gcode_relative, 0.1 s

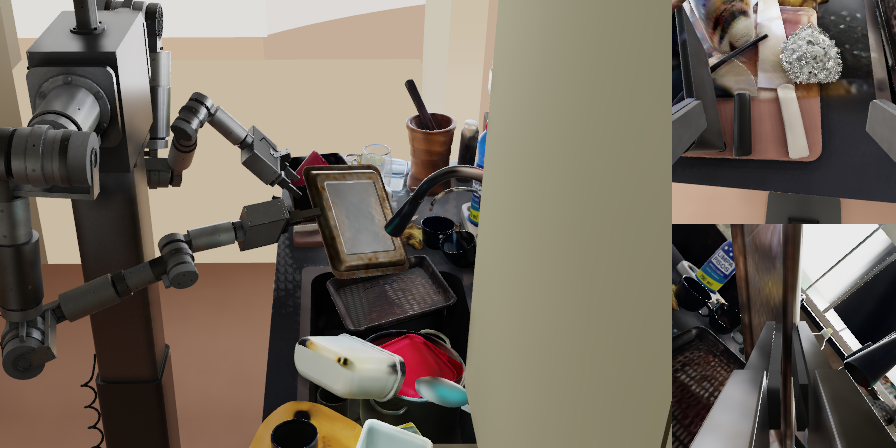R 453 -132 227, 93 37 4, 21 -62 76, 4. L 403 150 151, 69 6 -72, 8 -100 0, 80. Camera 486 -1777 1131, 1 87 -49, 100 -1 0

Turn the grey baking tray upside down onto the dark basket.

T1 G91 G1 X2.9 Y0.6 Z-5.2 A-2.5 B-0.5 C-0.6 S0.0
